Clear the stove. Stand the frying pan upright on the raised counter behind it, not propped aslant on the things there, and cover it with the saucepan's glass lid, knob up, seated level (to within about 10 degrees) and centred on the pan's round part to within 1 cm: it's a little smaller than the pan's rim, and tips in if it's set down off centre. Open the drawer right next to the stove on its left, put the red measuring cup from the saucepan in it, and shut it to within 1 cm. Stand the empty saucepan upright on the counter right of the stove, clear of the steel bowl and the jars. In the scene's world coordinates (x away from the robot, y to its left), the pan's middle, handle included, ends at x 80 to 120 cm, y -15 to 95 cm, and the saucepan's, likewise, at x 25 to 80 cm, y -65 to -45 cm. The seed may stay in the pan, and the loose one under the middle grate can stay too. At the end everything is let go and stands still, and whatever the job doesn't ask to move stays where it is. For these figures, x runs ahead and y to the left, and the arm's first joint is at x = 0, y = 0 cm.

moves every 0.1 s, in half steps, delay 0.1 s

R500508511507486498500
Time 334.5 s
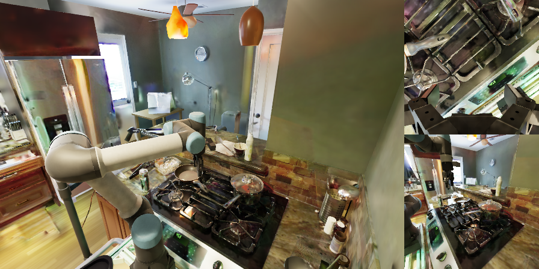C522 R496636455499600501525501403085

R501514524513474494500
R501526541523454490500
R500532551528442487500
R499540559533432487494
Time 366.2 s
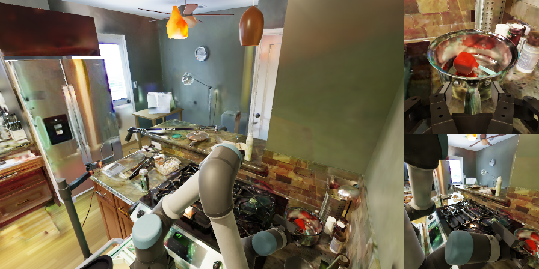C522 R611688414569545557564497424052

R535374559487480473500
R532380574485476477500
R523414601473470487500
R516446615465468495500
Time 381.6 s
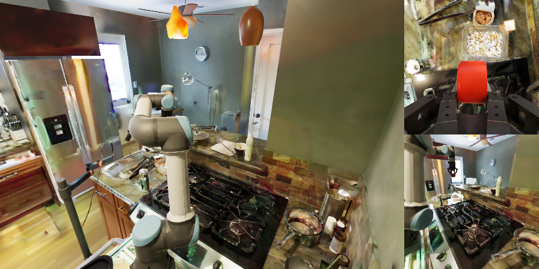C522 R439621550490599509569501572028

R451656509490496494490
R450654502489494496490
R446654490488494498490
R446652486488494498490
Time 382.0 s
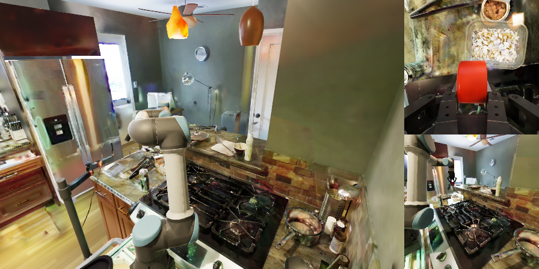C522 R431648552492600503567503574028

R449650476489494496490
R452646473489494496490
R451636466491494496490
R447626465493492497490
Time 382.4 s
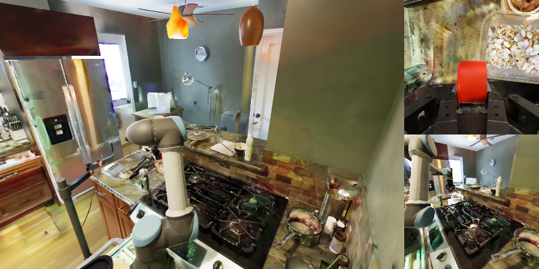C522 R423673548494600496565507576028

R432608470500486494490
R421596478506482490490
R431586489510486491490
R454586497508490495490
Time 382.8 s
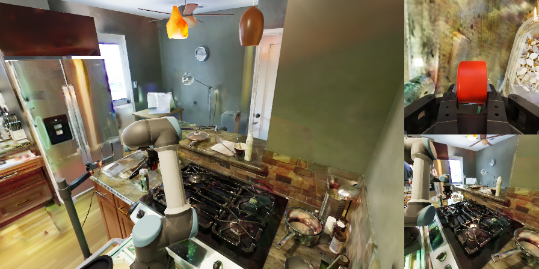C522 R409693543499600498557502582028

R480574501505496498490
R489564500
R497548497
R497540497
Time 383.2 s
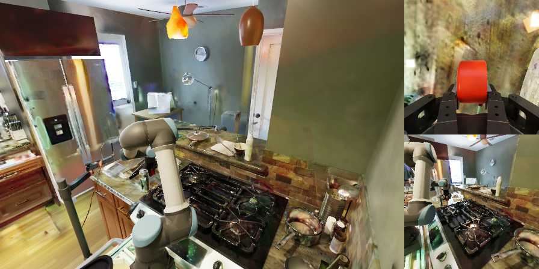C522 R407703543500600500556500583028

R497524497
R496516499
R497508497
R497508497
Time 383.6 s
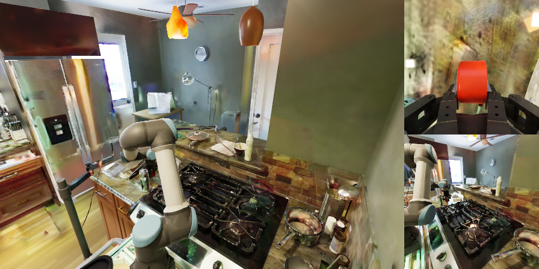C522 R407706543500600500556500583028

R496506499
R496506499
R498502499500500500524
R498502499500500500524
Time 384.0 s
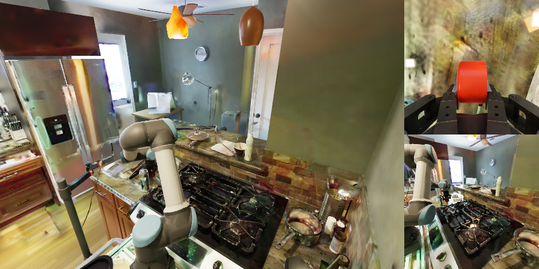C522 R407707543500600500556500583028

R498500499500500500524
R500500500500500500518
R500500500500500500506
hold
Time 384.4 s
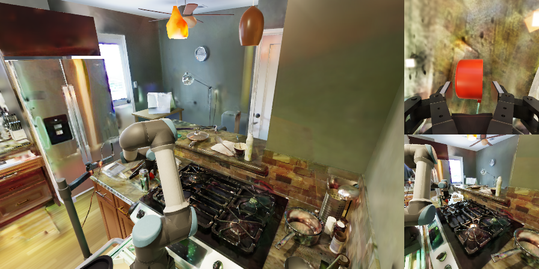C522 R407707543500600500556500583052

hold
R500474500
R500450500
R503414503503500503500
R504398506508498507500
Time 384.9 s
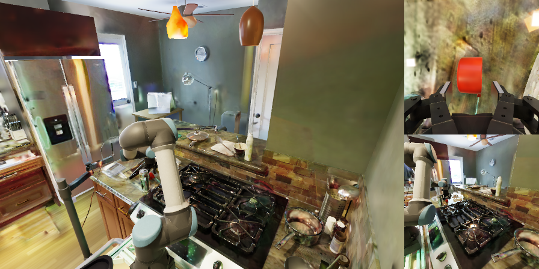C522 R407700543500600500556500583052

R513396505526496516500
R523410502540494524500
R509428493549492528500
R488438487548490525500
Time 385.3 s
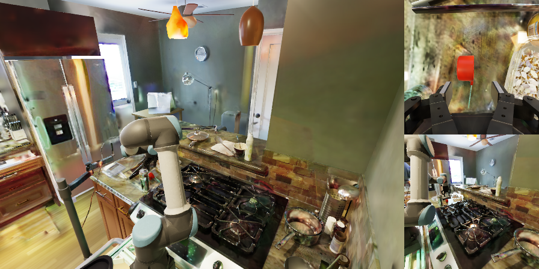C522 R409686543489598517554492584052

R449448472545486522500
R423452460542482518500
R403468446533476515495
R402484437526476510495
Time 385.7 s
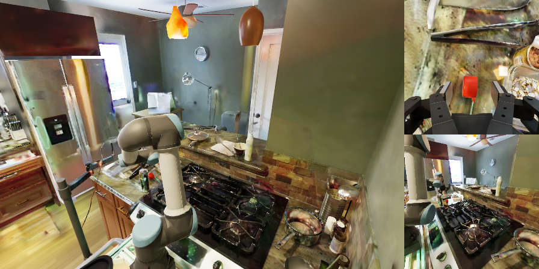C522 R399677538474587541549475584052

R411512425516474504495
R419528415513474499500
R434552404507470492500
R441564396504470489500
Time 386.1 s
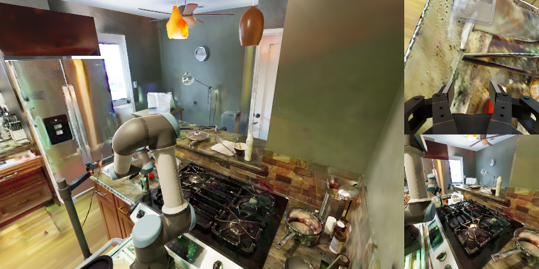C522 R383679524465582545535467588047

R458574398499470485500
R467576402500472483500
R474576406500472478500
R472576406502470477500
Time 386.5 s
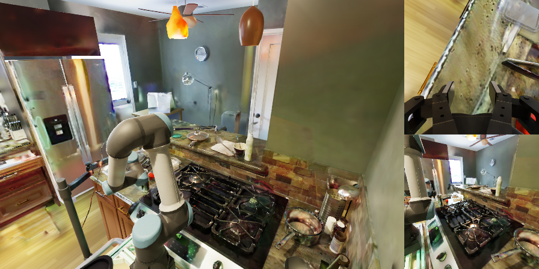C522 R376692506465585539516464592047

R462570410506466472500
R453568411510462469500
R448572422515458461500
R453580428518456453500
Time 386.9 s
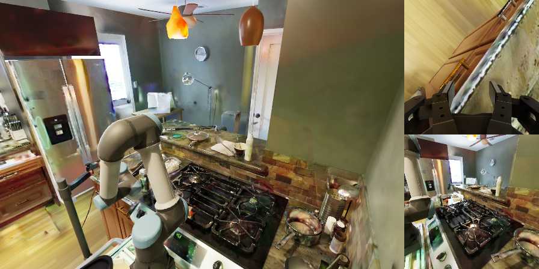C522 R367706488473589536485459590047

R477588448524458443500
R500592461526462437500
R520586482528464433495
R524580492528466433495
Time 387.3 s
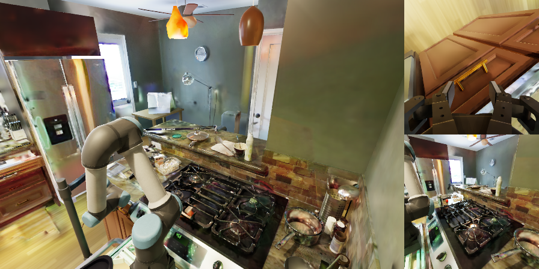C522 R364720481494589545452458577047

R532570517526468433494
R537566533525470435500
R532552544517478449500
R527540542510486463500
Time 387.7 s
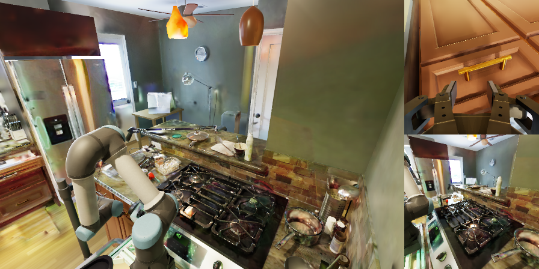C522 R370733484519578560424473559041

R515520527503496482500
R508508512501498492500
hold
hold
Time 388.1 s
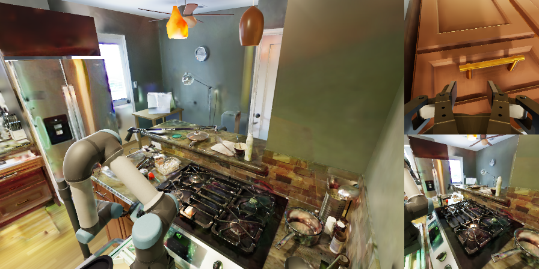C522 R373737489525574563419480555040

hold
hold
R507514505
R512528507
R513536511
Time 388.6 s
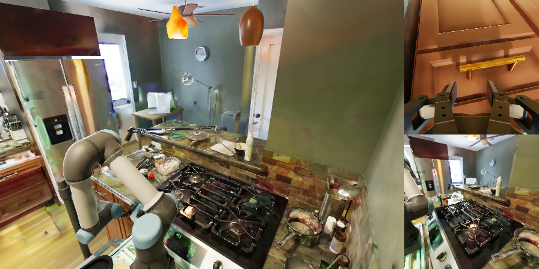C522 R373738489525573563419480555040

R510532512
R508524514
R508518512
R505510508
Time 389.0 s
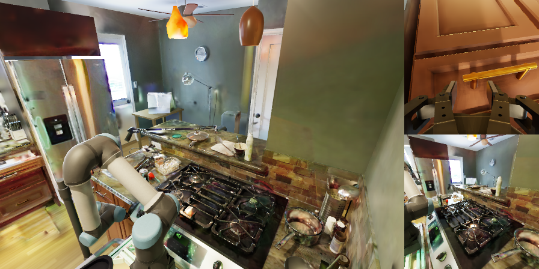C522 R375743491525573563419481555040

R506508507
R503506503
R501504503
R496502499
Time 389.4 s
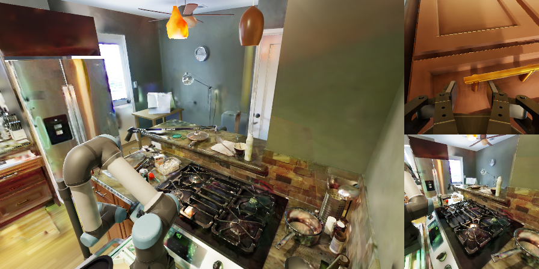C522 R376745492525573563419481555040

R496500494
R487500482497500501500
R480500473495500502500
R471502459491498507500
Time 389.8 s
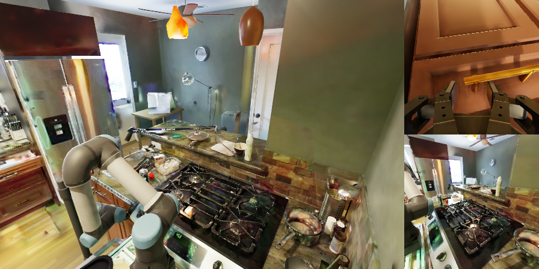C522 R375745490525574563419481555040

R465502450489496513500
R461504440485494518500
R460504437484494520500
R461504440484494520500
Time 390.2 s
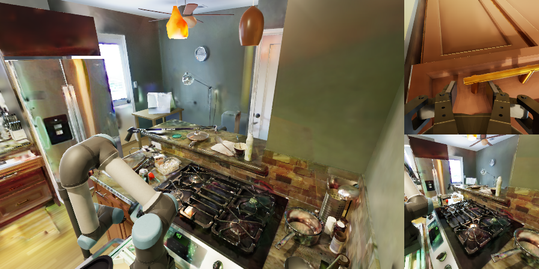C522 R369745482518580558419478555041

R463504445487496518500
R477502465491498512500
R489500483498498506500
R497498497
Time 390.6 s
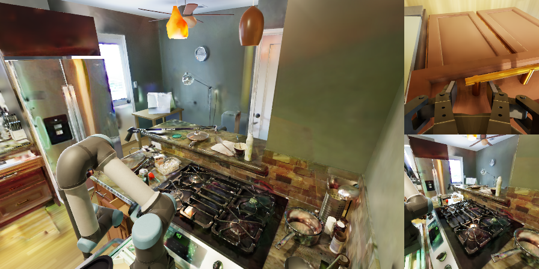C522 R364746474509585552420475554040

R496498499
hold
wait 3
R499488497
R499478497
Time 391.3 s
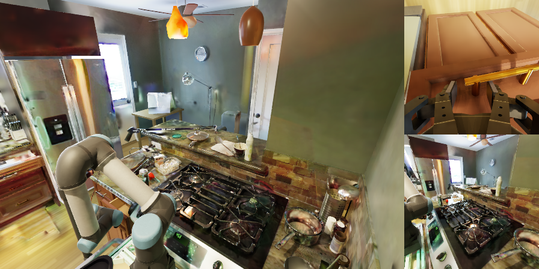C522 R364746474508585553420474554040

R494438493485496511500
R490406488472492523500
R491376490475492520500
R496372494490496509500
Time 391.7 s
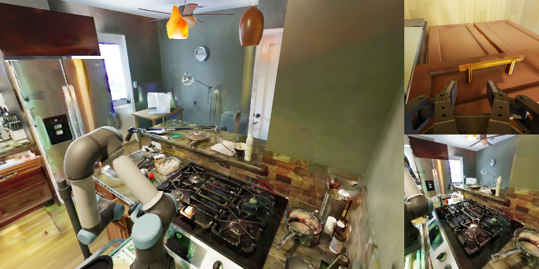C522 R362734472500590544420473554040

R520408531
R543448561
R557500580
R549520572
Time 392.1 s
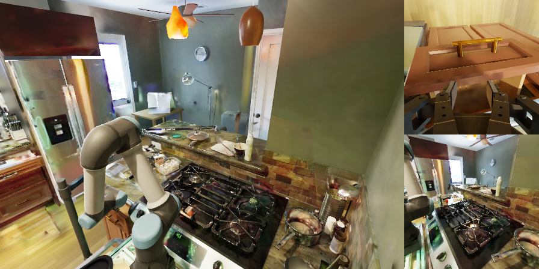C522 R366719478497591542420473554040

R533554547
R518574526
R497560492
R482532474497500501500
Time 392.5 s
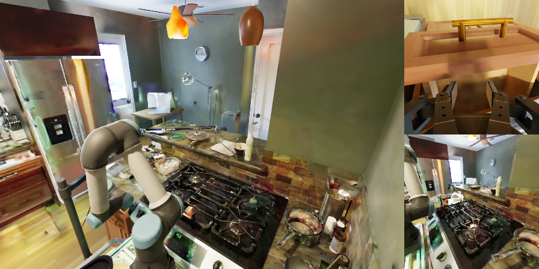C522 R371728485497591542420473553040

R462508443489498506500
R451506426479494511500
R445504415475492514500
R448502418478492513500
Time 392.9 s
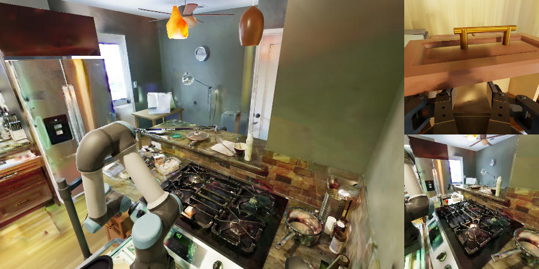C522 R364731475492594534420473554040

R456502432481494510500
R462502443484496509500
R481484471492498505500
R495464492
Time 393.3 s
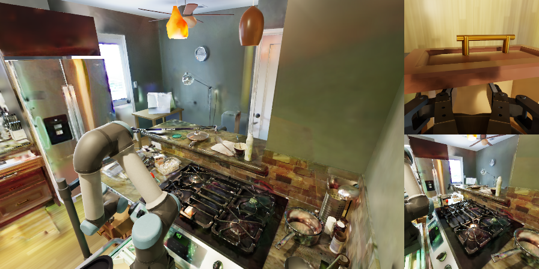C522 R356731463485596523420474554040

R513442518
R521434529
R523438547502502505500
R517448556507502509500
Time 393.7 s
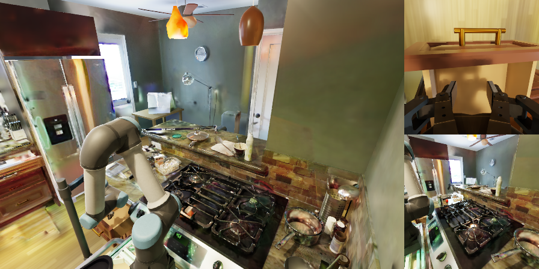C522 R358721466484596523420474554040

R510472540505502508500
R504488519
R500498504
R500498504
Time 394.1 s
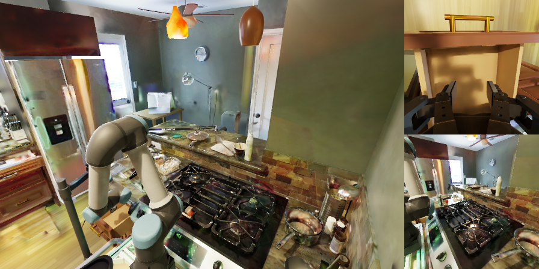C522 R359716471480595525421469553040

R502500505
R503500503
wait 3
R516492515495514507500
R532482527489528513500
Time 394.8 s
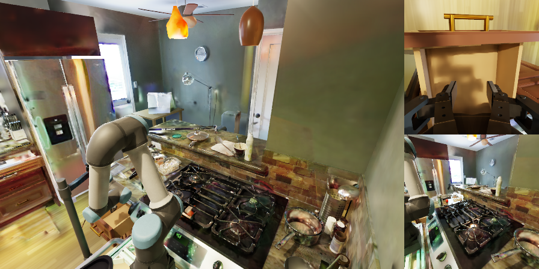C522 R360716472480595525422469555040

R553462550479550522500
R562450562474562529500
R562438579477566532500
R555436585482564530500
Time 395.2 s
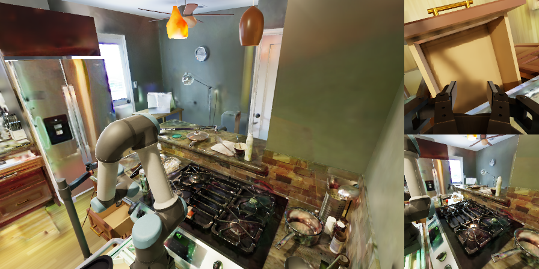C522 R369709481474594520447468579040

R538428596490556526505
R528426601494550526505
R517418605499544525505
R517414605500542523500
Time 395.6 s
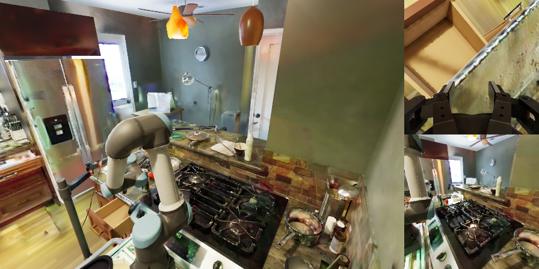C522 R376697498466590525483468593045

R522406609500542523500
R532404613502542522500
R546416610499540519500
R558432601499540515500
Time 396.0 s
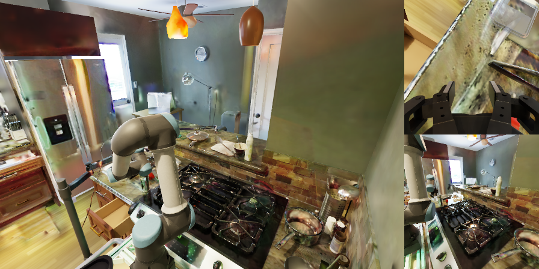C522 R381681518461585535513467594046

R574460591493538506500
R588480583489540500500
R598508574481538493505
R601526567476538489505
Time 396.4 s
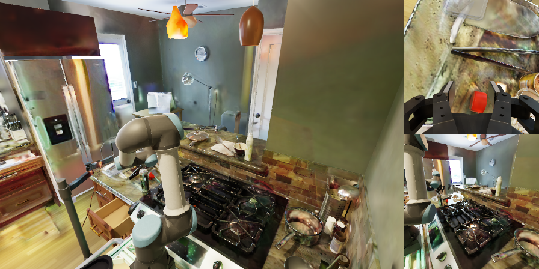C522 R394673535468586540537472589046

R585552552462534481507
R570568542454530476500
R534574517449522472505
R510574502449516470500
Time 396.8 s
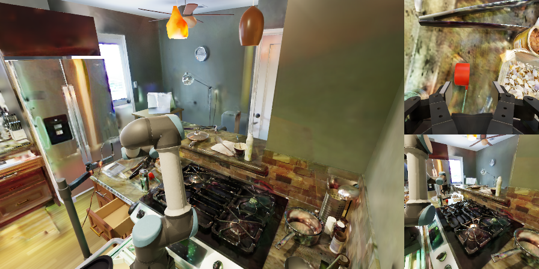C522 R409682544486596524552487584053

R485566490459510478500
R475560493472504485500
R481536495488500493500
R488518498
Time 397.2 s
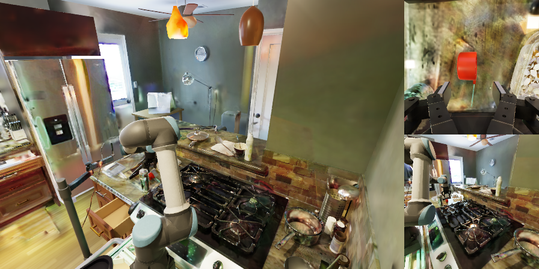C522 R408693543500600501556499583055

R496504499
R496502499
R496502499
R496502499
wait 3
R498522499500498500500
R496542499500496500500
R494560498500494500495
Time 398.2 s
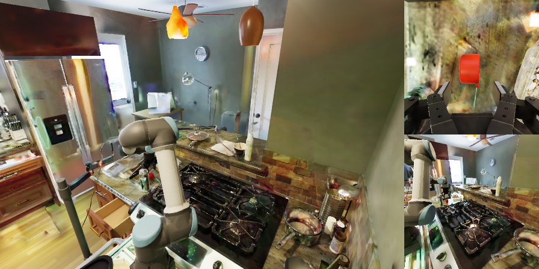C522 R407696543500600500555500583055

R494564498500494500495
R497556497500496500495
R499544497
R501522498
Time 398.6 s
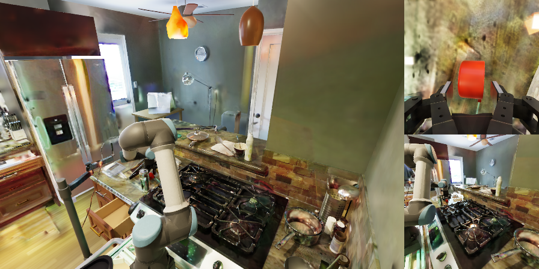C522 R406706543500600500553500585050

R501510498
hold
hold
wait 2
R500500500500500500460
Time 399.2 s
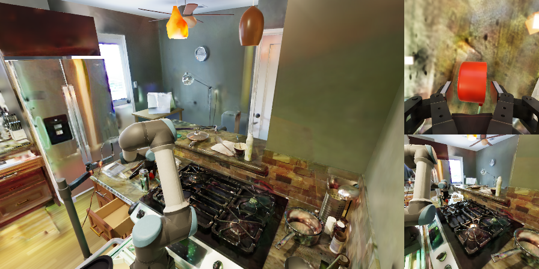C522 R406708543500600500553500585050

R500498500500500500460
R500498500500500500460
R500498500500500500464
R500498500500500500472
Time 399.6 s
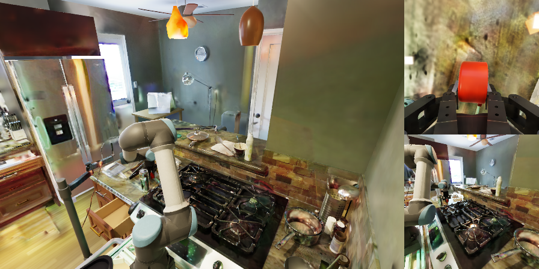C522 R406708543500600500553500585028

R500498500500500500472
R500472500500500500472
R500446500
R490412503503496510490
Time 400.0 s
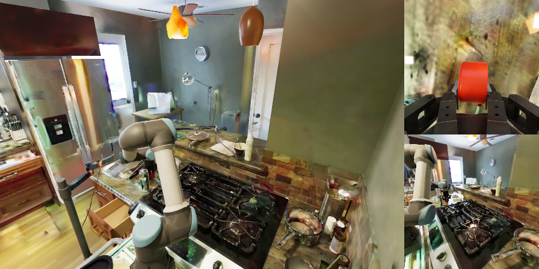C522 R406704542501600500553500585028

R481398504508492518490
R453406499519482539490
R432426493526474555490
R411454475529468565490
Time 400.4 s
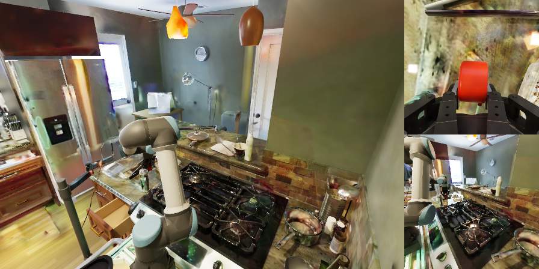C522 R398689542480598508544502590028

R406466460526466559490
R406488443521466546490
R409500435514466535490
R412510428508466524490
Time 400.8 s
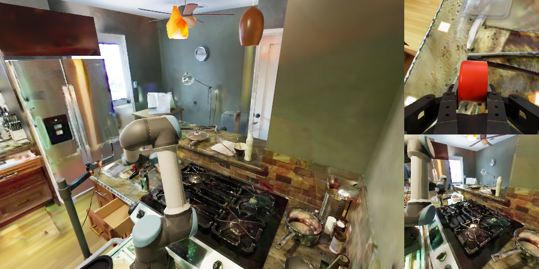C522 R383685535450586513526500597028

R413514426505468519490
R410514427506470513490
R410514427504472512490
R408514422503472510490
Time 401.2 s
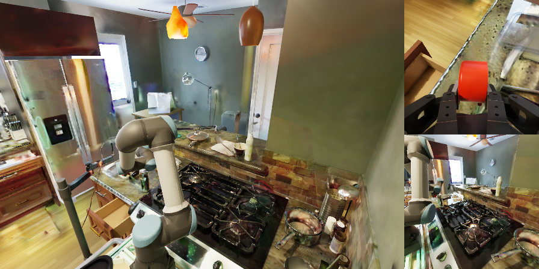C522 R367687521438579506506498600028

R407516417501472509490
R411520414502472505490
R415524414502474505490
R423532415504474501490
